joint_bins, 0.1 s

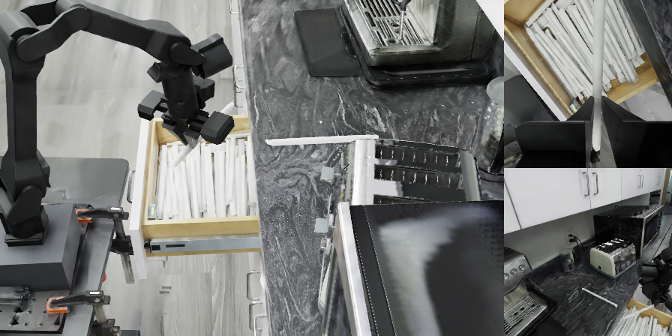R joints 31 103 68 -48 -3 -27, 290 184 61, 8 10 -99, 84 -53 1, 8. Camera 355 -771 864, 4 74 -68, 100 -6 0

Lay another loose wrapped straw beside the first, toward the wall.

126 139 144 127 130 141 20
